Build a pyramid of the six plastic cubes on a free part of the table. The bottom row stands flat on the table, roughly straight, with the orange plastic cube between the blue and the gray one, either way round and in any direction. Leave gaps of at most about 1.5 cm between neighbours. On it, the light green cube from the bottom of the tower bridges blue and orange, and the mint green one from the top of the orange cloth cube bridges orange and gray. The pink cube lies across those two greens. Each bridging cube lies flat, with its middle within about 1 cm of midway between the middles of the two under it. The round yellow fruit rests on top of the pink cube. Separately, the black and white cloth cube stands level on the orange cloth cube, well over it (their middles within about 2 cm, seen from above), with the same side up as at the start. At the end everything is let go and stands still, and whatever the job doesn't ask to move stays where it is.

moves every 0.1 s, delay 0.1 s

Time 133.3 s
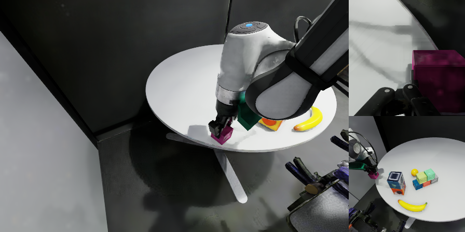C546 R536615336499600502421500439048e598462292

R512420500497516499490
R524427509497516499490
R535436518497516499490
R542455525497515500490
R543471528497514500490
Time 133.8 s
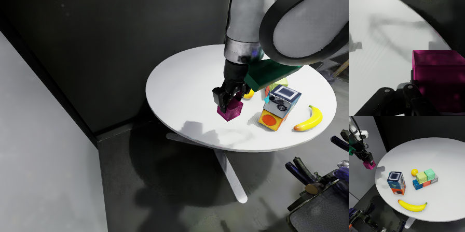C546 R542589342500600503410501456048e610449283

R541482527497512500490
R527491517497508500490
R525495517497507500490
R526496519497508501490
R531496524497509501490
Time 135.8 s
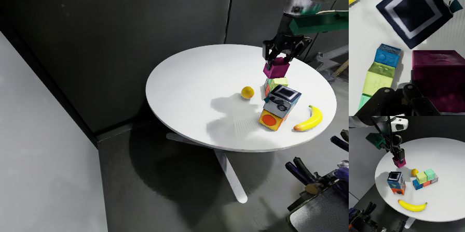C546 R589582377501600503400501499048e624446288

R526502536497508501490
R519503530497506502490
R521504531496506502490
R522505533496506502490
R527505537496507502490
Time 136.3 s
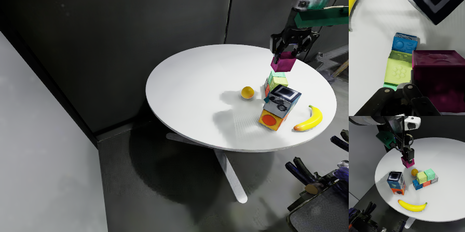C546 R599582386501600503400501510048e626448292

R520505531497505502490
R520511531497505502490
R520517531497506502490
R521520533497506502490
R517519529497505502490
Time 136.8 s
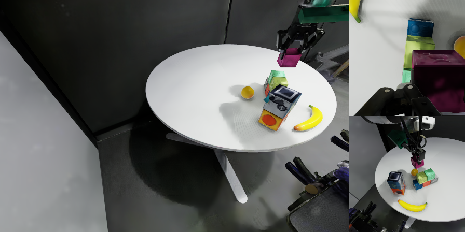C546 R610584396502600503402501521048e626451298

R511523524497503502490
R504525518497502502490
R500525515498502502490
R498524515498501502490
R499521515499501502490
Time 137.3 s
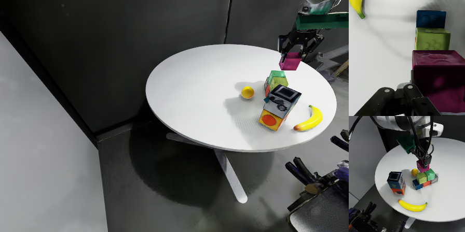C546 R613591398502600500403502525048e626456303

R499518515499501503490
R499517515500502503490
R499516514500502503490
R499516514500501503490
R499515513
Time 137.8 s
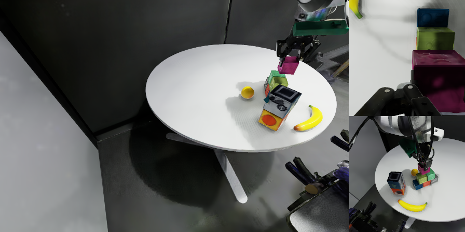C546 R614595399502600500404502527048e625458305

R498512513
R497510512
R496507512
R496506512
R496506511
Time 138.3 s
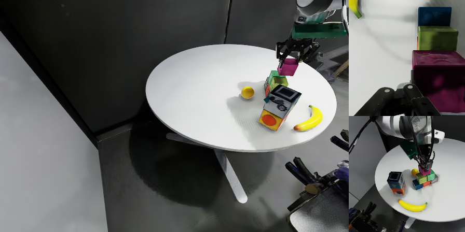C546 R614596400502600501404502527048e625459307

R496507511
R497507509
R498505506
R498503503
hold
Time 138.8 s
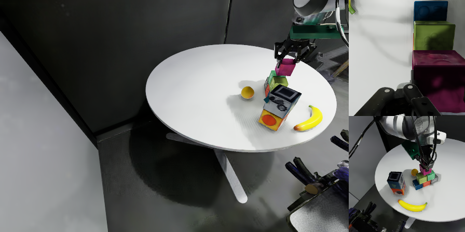C546 R614598403500600501404500527048e625461309

R499499499
R499498498
R500498497
R501498497
R501498497
R501498497
R501498498
R501498498
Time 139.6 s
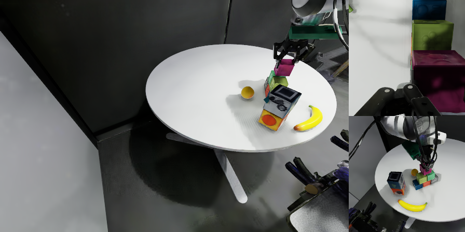C546 R613599403500600500404500527048e625461309

R501498498
R501498499
R501498499
R501498499
hold
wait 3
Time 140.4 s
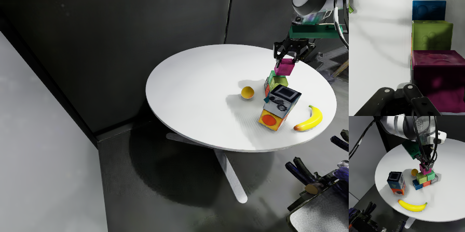C546 R613598402500600500404500527048e625461309

hold
R500503499
R500506499
R500507499
R499509500
R499511501
R499512502
R498513503
R498513504
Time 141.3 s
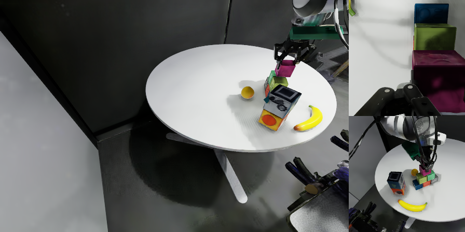C546 R614599401500600499404500527048e625461309

R498513504
R497511505
R497509506
R497508507
R497507507
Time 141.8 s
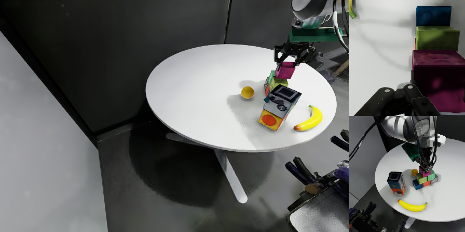C546 R614601401500600499404500527048e624462310

R497507506
R497506505
R498503504
R499500503
R500499503
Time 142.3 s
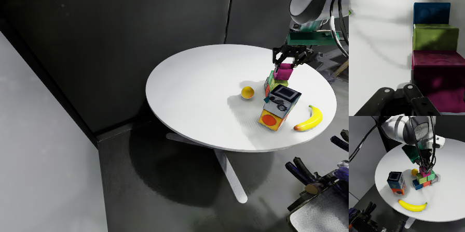C546 R613603402500600500404500527048e624463311

R500498503
hold
hold
hold
hold
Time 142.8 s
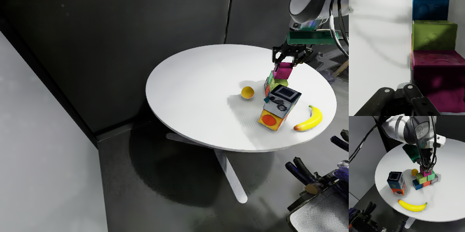C546 R613603403500600501404499527048e624463311

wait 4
R500500499499501499528
R500500498499501499528
R500500499499501499528
R500500499500501499521
R501500500500501499512
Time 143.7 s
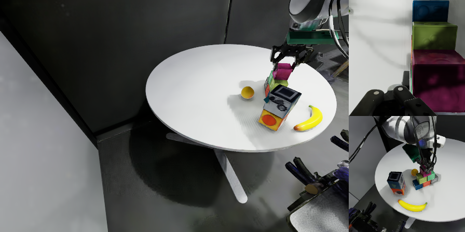C546 R613602402500600500404500527073e624463311

hold
hold
hold
hold
hold
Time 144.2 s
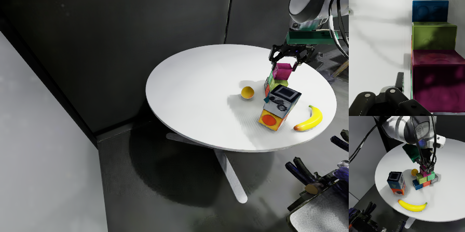C546 R613603402500600500404500528076e624463311

hold
hold
hold
hold
hold
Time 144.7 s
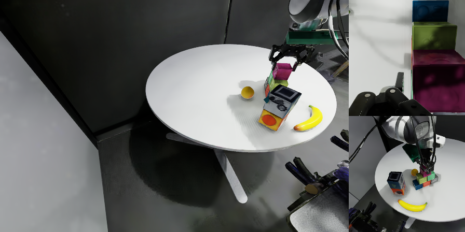C546 R613603402500600500404500528076e624463311

R500491500
R500483500
R497467499
R495453498500499501500
R480444496500497501500
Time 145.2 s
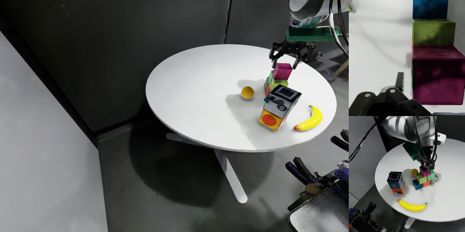C546 R613598404501600500404501527076e623462309

R466441495500495501500
R455458494500495501500
R450476494500495501500
R451493494500495501500
R467501496500497500500
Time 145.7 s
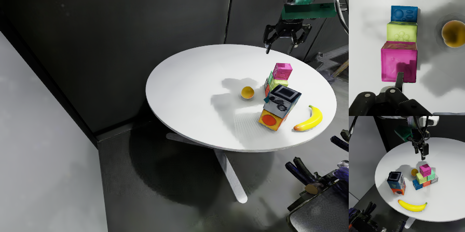C546 R596583403500600500402500521076e621457304

R473514499500497500500
R475524501500497500500
R471533503500496501500
R474542505501496501500
R478547506501496501500
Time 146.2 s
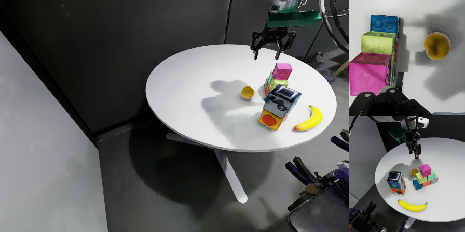C546 R587590401501600499401501517076e617461306

R484548507502496501500
R489537508502497502500
R492531508502497502500
R493525507502497502500
R494522507502497502500
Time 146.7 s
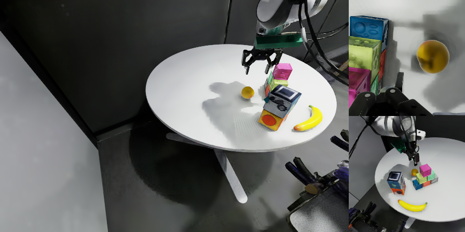C546 R585606401503600498401503515076e613469312

R495520506502496503500
R495517506502496503500
R495514506502496503500
R495512505502497503500
R496511505502497503500
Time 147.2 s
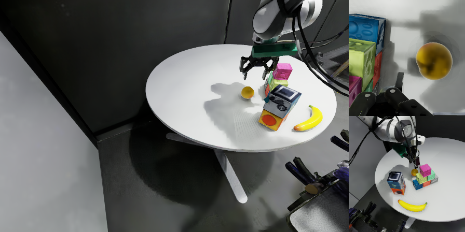C546 R584611401503600499401503513076e612473314

R496511505502497503500
R496511505501497503500
R496508505501497503500
R496505505502497503500
R496503505502498504500
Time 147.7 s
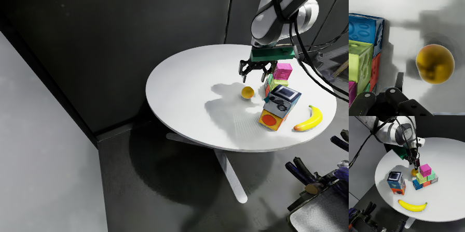C546 R584614401503600498401503512076e611475315

R496501505502498504500
R496501504501498504500
R497501504501498503500
R498501503501498503500
R498501502
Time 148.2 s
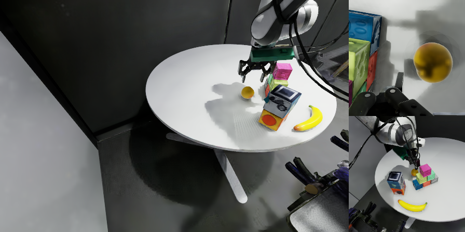C546 R584615403501600500401501510076e612475316

hold
hold
hold
hold
hold
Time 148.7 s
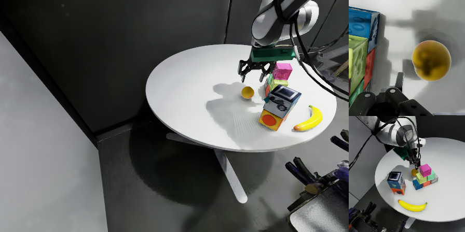C546 R583615403500600500400500510076e613475316

hold
hold
R501502499
R501505499
R500508499
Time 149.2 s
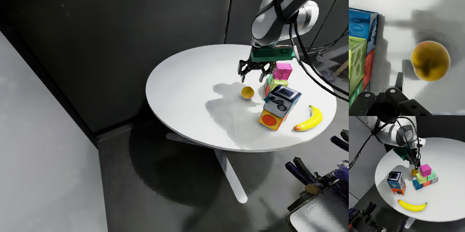C546 R583615403500600500401500510076e612476316

R500510499
R500511500
R499511500
R499511501
R498510502
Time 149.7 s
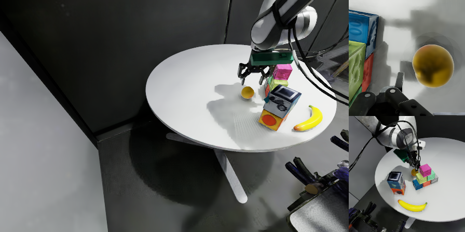C546 R583619402500600500401500510076e612477317

R498508503
R498507503
R498508503
R498509503
R498510504
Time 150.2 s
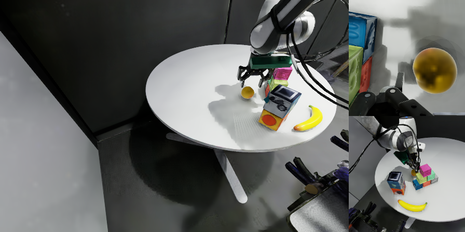C546 R583622401500600500401500510076e612479318

R498511504
R498511504
R498511504
R497511504
R497511504
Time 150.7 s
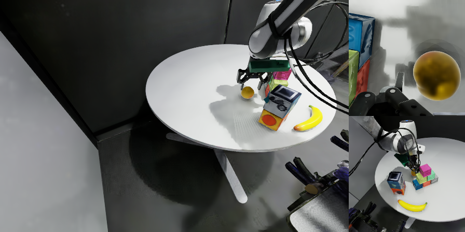C546 R583626401500600500401500510076e611482319

R498511504
R498511504
R498511504
R498507504
R498504504
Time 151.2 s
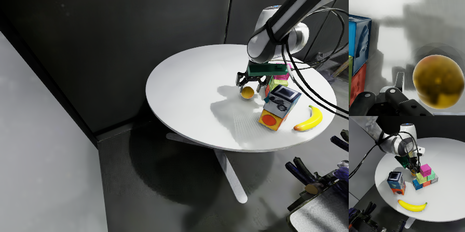C546 R583629401500600500400500510076e610484320

R498502504
R498501504
R498500504
R499501503
hold
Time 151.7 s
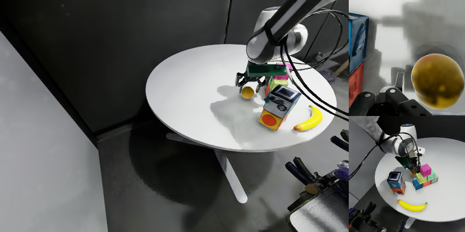C546 R583630402500600500400500510076e610485321

hold
hold
hold
hold
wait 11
R500499500500500500460
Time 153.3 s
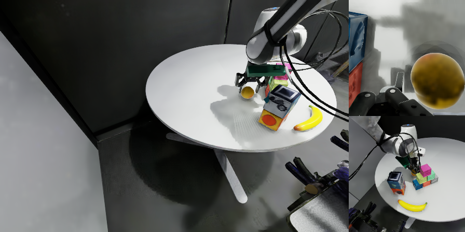C546 R583630403500600500401500510074e610485321

R500499500500500500460
R500499499500500500460
R500499499500500500460
R500499499500500500460
R500499499500500500460
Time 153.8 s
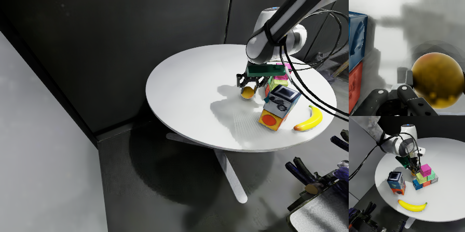C546 R583630403500600500401500510057e610485321

R500499499500500500460
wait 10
R501490499
R501482499
R501466499
R502453498
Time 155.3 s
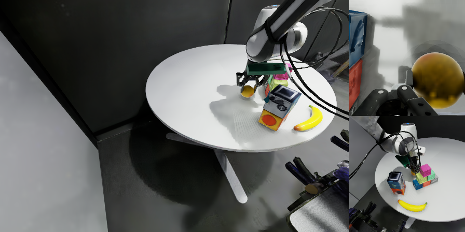C546 R582626403500600500401499510057e611482319

R503437496
R505427495
R512421494
R518420493
R533426493
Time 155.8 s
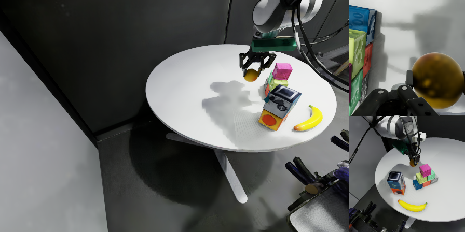C546 R582601404498600500401498511057e616469312

R545433493
R553453493
R555470494
R551484495
R542492496
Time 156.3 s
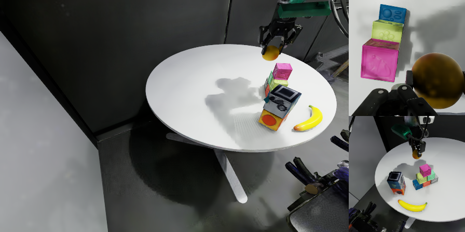C546 R598581403498600499401498511057e623457303

R534500497
R527505498
R522508500
R519508502
R517507504502500498490
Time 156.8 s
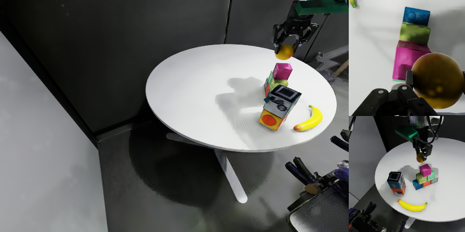C546 R608582401498600497401499511057e627455302

R516507506503500498490
R515507507503500498490
R514507507503500498490
R514507507503499498490
R512507508504499498490
